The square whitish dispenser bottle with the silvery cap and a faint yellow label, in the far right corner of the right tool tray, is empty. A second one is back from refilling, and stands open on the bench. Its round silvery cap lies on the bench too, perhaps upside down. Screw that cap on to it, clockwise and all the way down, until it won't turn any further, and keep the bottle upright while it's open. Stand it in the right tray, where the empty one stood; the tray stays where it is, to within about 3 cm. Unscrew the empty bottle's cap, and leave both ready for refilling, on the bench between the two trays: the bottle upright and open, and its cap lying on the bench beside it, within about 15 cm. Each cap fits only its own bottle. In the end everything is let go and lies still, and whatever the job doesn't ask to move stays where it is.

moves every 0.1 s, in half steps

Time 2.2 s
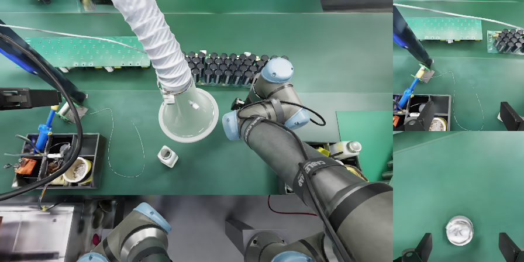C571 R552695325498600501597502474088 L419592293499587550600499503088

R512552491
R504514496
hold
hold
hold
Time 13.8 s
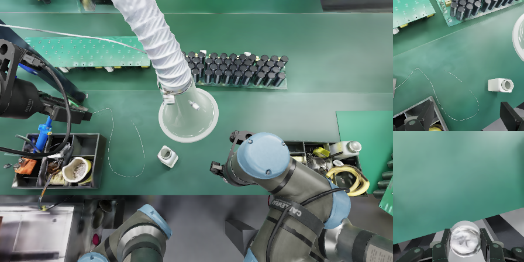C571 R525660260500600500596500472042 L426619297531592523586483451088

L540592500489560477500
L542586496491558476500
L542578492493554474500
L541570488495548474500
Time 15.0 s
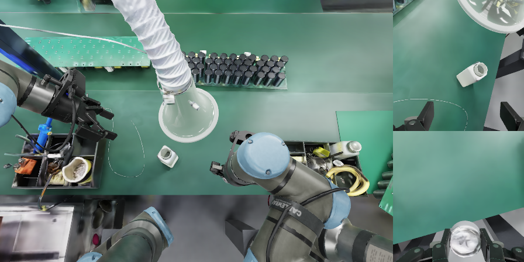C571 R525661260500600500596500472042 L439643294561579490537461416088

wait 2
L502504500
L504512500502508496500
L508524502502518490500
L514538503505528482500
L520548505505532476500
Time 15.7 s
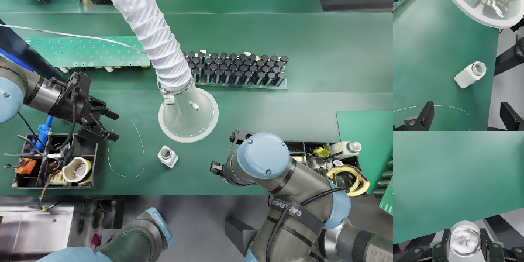C571 R525661260500600500596500472042 L440647295565575485524460411088

L524558503507538470500
L528564501510540466500
L530568499512542463500
L534572498512542459500
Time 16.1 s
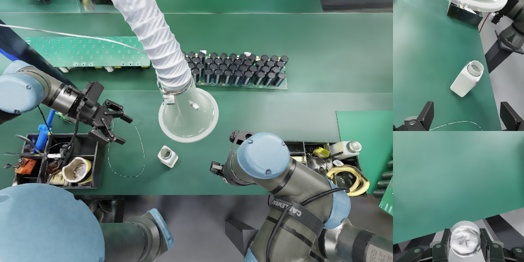C571 R525661260500600500596500472042 L445659295574561471493464407088

L536574494514542455500
L539572490514538453500
L539568488516532455500
L539564488514528457500
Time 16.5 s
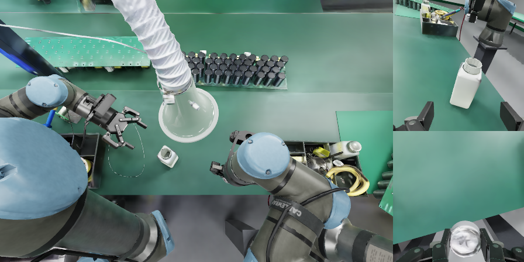C571 R525661260500600500596500472042 L452672293581542458463479409088

L535560486514524459500
L531552485512520463500
L527542485512514469500
L521530489507510476500
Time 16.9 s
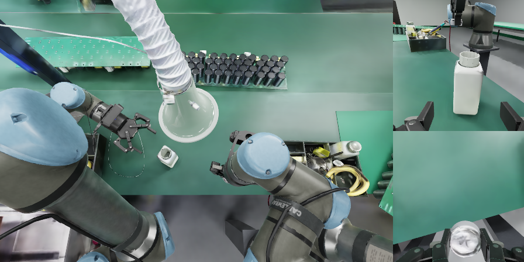C571 R525661260500600500596500472042 L458681291583527451450496413088

L512520493505506484500
L506508496502502494500
L502502500
hold
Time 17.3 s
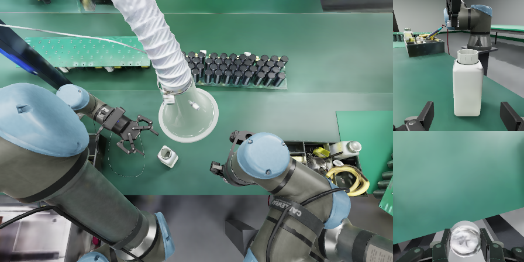C571 R525661260500600500596500472042 L459682290583524450449500414088

hold
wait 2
L533510480
L595528437
L622534414
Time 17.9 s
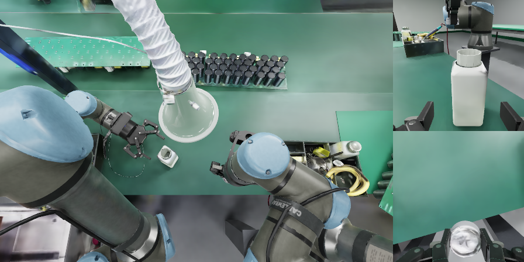C571 R525661260500600500596500472042 L468685284583524450449500414088

L581520442
L523506481
hold
hold
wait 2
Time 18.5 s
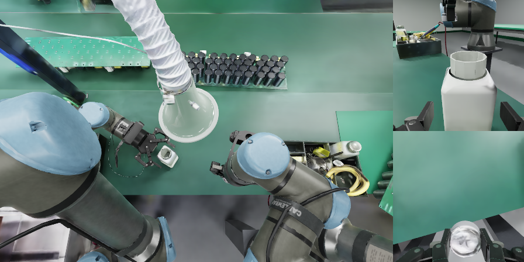C571 R525661260500600500596500472042 L475687279583524450449500414088

L500500500500502500460
L500500500500502500460
L500500500500500500460
L500500500498500500460
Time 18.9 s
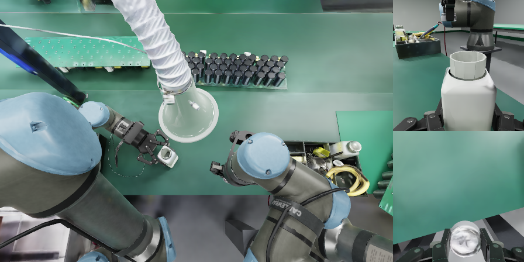C571 R525661260500600500596500472042 L475687279583524450448500414055

L500500500498500500460
L500500502500500500460
L502494498500500500460
L500490500500500500460
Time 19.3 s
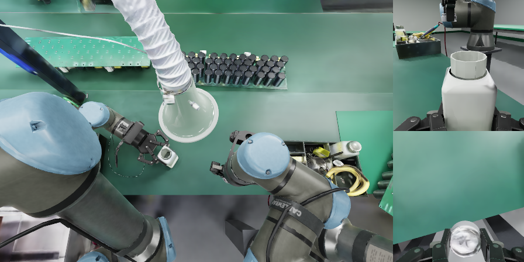C571 R525661260500600500596500472042 L475686279583524450448500414052

L500466502
L500446502
L500454500
L500478500
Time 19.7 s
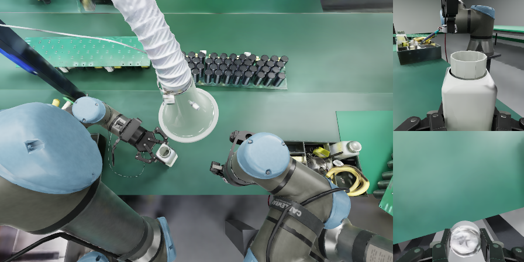C571 R525661260500600500596500472042 L475680279583524450448500414052

hold
hold
L514504501500498502490
L550516496500494504490
L603530489502486508490
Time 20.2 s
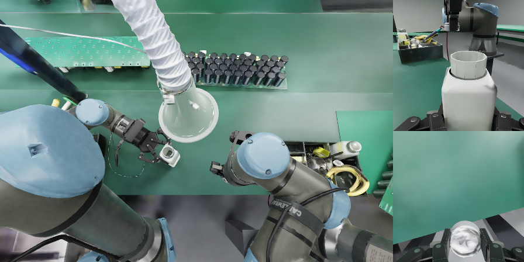C571 R525661260500600500596500472042 L480681278584525452450499413052

L645534477502480508490
L670530462504474508490
L675518444502474502490
L666502430502476496490
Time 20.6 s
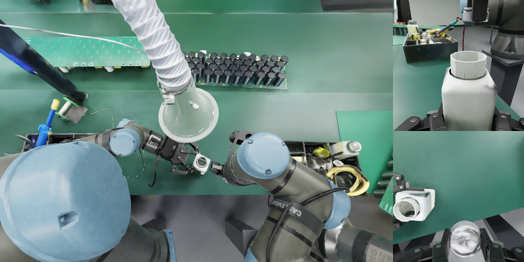C571 R525661260500600500596500472042 L510686271589529465464499407052

L640486425498480492490
L605478431498486490490
L564480453498490494490
L529490477
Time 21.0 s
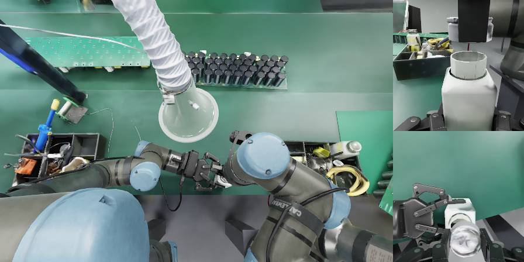C571 R525661260500600500596500472042 L527683260593524473472499404052

L506496494
L500500500
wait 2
L502508502
L504522502
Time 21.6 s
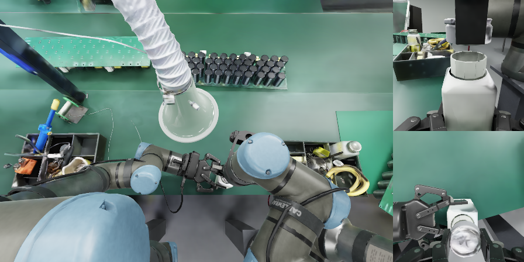C571 R525661260500600500596500472042 L528684260593525474473499404052

L504528500
L502518498
L502506498
hold
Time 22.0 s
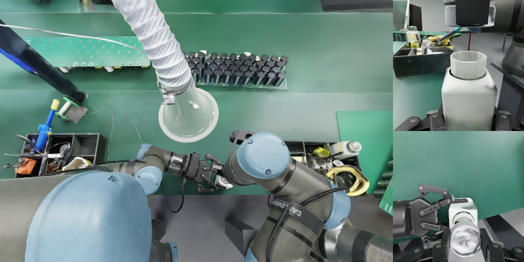C571 R525661260500600500596500472042 L528687259593525474473499404052

hold
hold
hold
R500518502
R500552502
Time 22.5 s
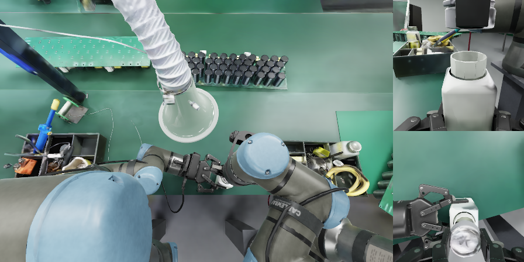C571 R525661261500600500596500472042 L528687259593524474473499404052

R500566502
R502544500
R502514500
hold
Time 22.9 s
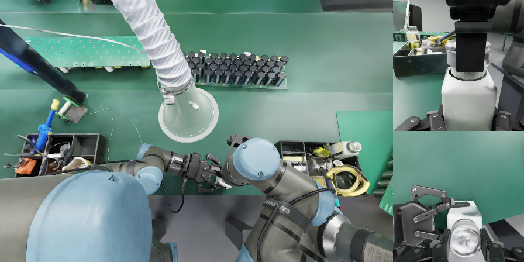C571 R525669261500600500596500472042 L528687259593524474473499404052

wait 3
R500500500500478500490
R500500500500456500490
R500502500500462500490
R500502500500484498490
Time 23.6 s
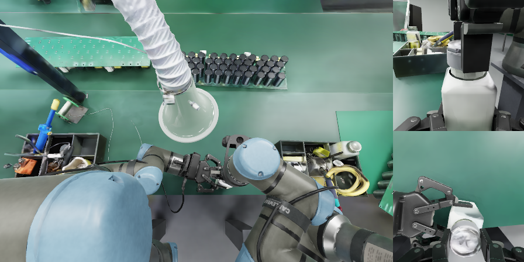C571 R525669261500600500600500491042 L528687259593524474473499404052

R500504500
R500506500
R500506500
R500506500
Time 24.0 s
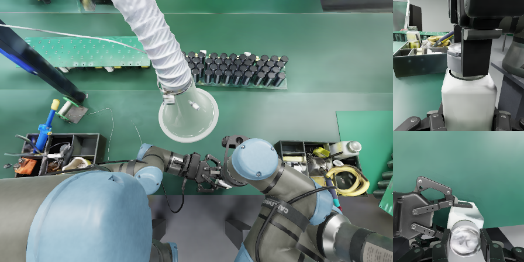C571 R525670261501600500600500491042 L528687259593524474473499404052

R500506500
R500506500
R500506500
R500506500
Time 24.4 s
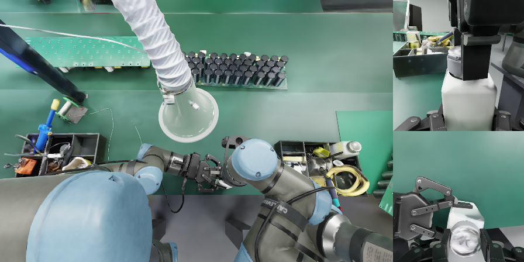C571 R525671261500600500600500491042 L528687259593524474473499404052

R500504500
hold
hold
hold
R500500500500514500490
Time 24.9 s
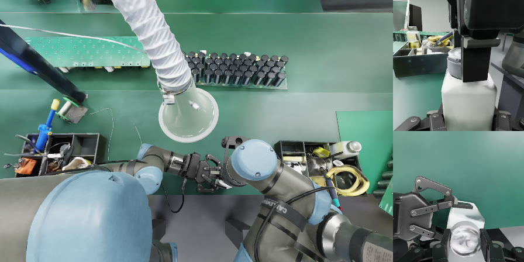C571 R525672261501600500599499490042 L528687259593524474473499404052

R500500500500528500490
R500500500500556500490
R500500500500572500490
R500500500500584502490
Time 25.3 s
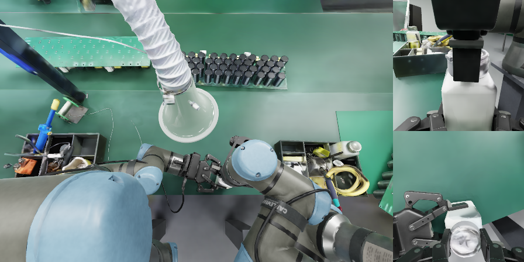C571 R526672261501600500590499457042 L528687259593524474473499404052

R500500500500582502490
R500500500500582502490
R500500500500580500490
R500500500500572500490
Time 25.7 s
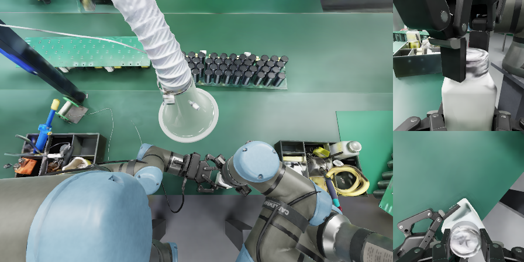C571 R526672261500600500557500418042 L528687259593524474473499404052

R500498500500564500490
R500498500500554500490
R500498500500548500490
R498500500500538500490
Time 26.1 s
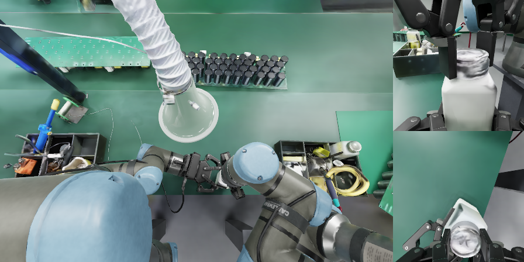C571 R526672260500600499527499404042 L528687260593524474473499404052

R498500500500534500490
R498500500500528500490
R500498500500526500490
R500498500500522500490
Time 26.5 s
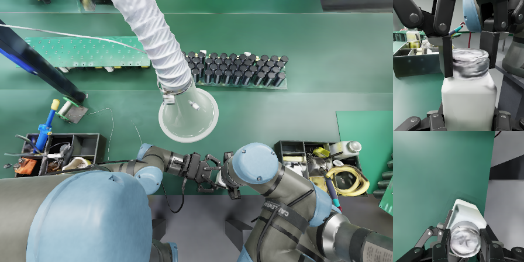C571 R526672260500600499509499400042 L528687259593524474473499404052

R500498500500522500490
R498500500500522500490
R500500500500500500490
R500500500500500500490
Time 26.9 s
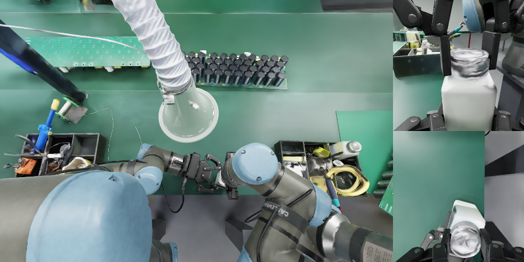C571 R526672260501600499501499400042 L528687259593525474473499404052

R502498500
R500498500500506500490
hold
hold
hold
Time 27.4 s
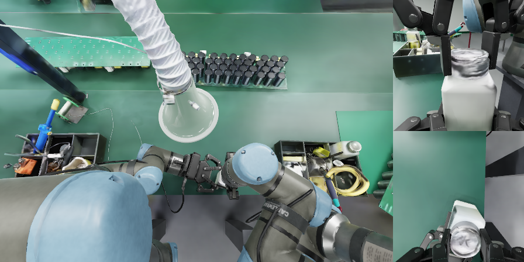C571 R526672260501600499501499400042 L528687259593524474473499404052

L500500500500502500536
L500500500500502500536
L500500500500500500536
L500500500500500500529
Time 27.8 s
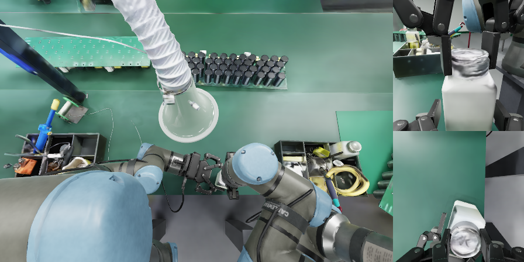C571 R526672260501600499501499400042 L528687259593524473473499404077

R500492500 L500494500500500500517
R500486500 L498486502500500500505
R500486500 L500488498
R498494500 L500494500
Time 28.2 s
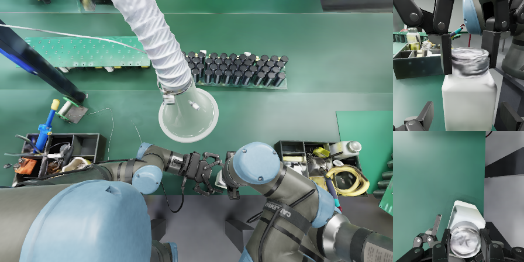C571 R526670260501600499501499400042 L528685260593524473473499404088

hold
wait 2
R516500503
R556502511
R607504517
